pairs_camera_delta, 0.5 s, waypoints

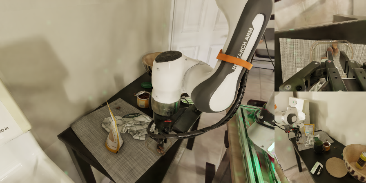R 98 193 579, 5 84 54, -68 42 -60, 20. Camera 542, -4 -84 -54

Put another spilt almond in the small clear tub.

position x=-6 y=-6 z=-5 rotation rx=-0.2 ry=-0.6 rz=-0.2 grip=+1
